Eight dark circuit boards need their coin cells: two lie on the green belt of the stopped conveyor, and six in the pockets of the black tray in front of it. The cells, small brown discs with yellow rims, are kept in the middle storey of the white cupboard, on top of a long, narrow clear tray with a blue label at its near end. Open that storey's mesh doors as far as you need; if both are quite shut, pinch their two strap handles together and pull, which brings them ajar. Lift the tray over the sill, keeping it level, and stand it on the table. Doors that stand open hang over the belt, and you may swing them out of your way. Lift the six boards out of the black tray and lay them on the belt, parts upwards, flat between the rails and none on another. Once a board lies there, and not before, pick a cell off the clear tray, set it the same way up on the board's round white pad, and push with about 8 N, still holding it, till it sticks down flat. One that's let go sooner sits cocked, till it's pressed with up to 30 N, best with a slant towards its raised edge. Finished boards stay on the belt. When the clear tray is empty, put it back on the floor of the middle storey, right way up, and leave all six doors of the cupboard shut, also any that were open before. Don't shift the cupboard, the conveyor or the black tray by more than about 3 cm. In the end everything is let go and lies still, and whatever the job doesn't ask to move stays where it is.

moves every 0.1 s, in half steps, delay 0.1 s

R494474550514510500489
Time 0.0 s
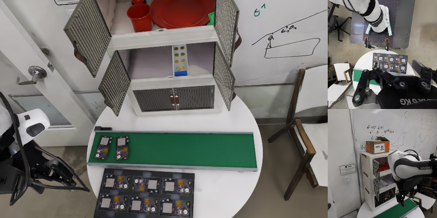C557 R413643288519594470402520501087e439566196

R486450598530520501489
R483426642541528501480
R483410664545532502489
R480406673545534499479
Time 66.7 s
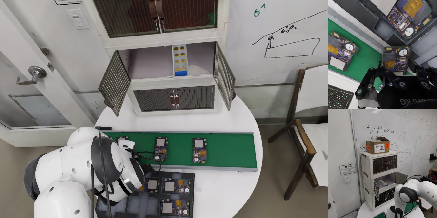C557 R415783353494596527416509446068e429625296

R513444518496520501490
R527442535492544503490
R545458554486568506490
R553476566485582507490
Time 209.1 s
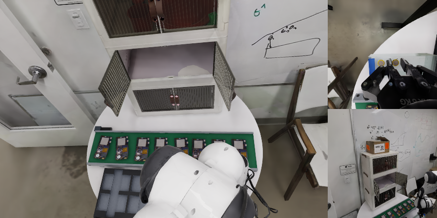C557 R524782308499599486400500508031e494617278

hold
hold
R500502500500500500470
R500502500500500500470
R497502500500500500473
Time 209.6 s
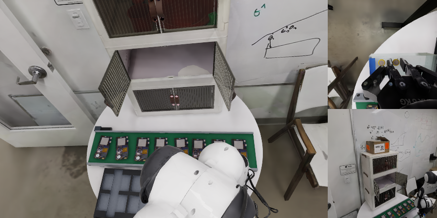C557 R525782308499599487400500508024e494617278

R496502499499500501481
R496502499499500501481
R496502499499500501481
R489462503499498501490
R482422505499494501490
R431412531499472501490
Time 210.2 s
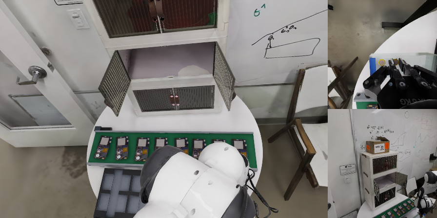C557 R525782309499599487400500508020e494616279

R382406550497450500490
R334420562497432500490
R310436564496422499490
R307450558496418499490
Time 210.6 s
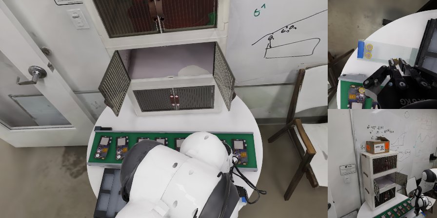C557 R510775318502599488401500486020e485610281

R316460553497416497490
R325466551499416499490
R333468552500414497490
R334470556501414499490
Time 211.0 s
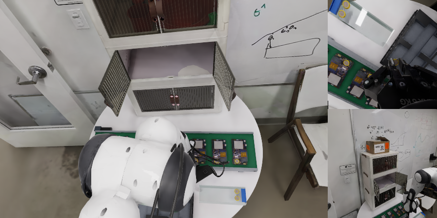C557 R480773329507599488415499447020e467607288

R336470561501414499490
R337472573501416499490
R341476580500418497490
R350482594499420496490
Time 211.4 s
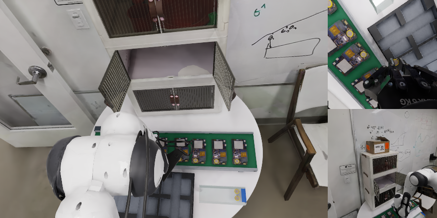C557 R452771338510599493445500417020e453608291

R357488607499422496490
R379508608500430494490
R398524605500440494490
R443538573500460494490
